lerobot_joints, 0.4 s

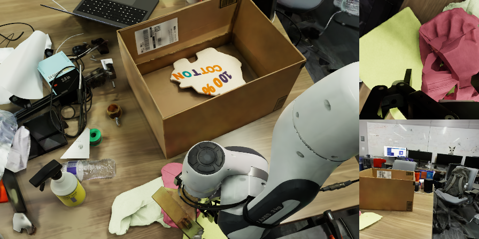R joints 5 21 25 -147 -42 166 129, 340 272 82, 3 3 -100, 87 50 4, 84. Camera 93 372 996, 50 -11 -86, -23 -97 0
{"j1.pos": 5.3, "j2.pos": 21.2, "j3.pos": 25.4, "j4.pos": -147.4, "j5.pos": -41.7, "j6.pos": 165.8, "j7.pos": 128.5, "grip.pos": 96}

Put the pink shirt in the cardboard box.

{"j1.pos": 7.3, "j2.pos": 21.6, "j3.pos": 23.6, "j4.pos": -147.2, "j5.pos": -42.4, "j6.pos": 165.9, "j7.pos": 129.0, "grip.pos": 26}
